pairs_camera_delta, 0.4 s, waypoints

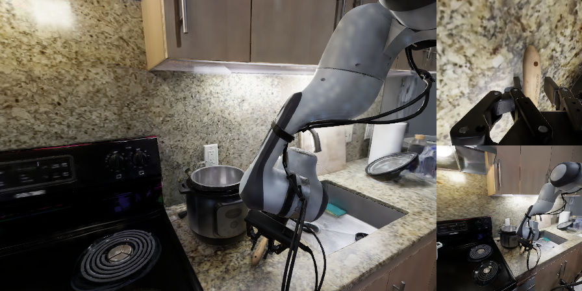R 127 322 636, -22 90 37, -84 -37 40, 39. Camera 490, -2 -97 -24

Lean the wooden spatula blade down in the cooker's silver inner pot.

position x=-2 y=+1 z=+1 rotation rx=+0.1 ry=-0.2 rz=-0.3 grip=-39
